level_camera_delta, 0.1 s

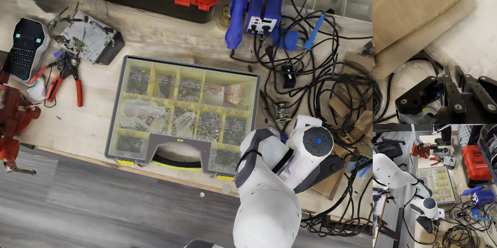R 322 1224 163, 7 100 4, -87 9 -48, 16. Camera 1247, 0 98 21, 100 0 0

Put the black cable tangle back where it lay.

R499496499500500500499
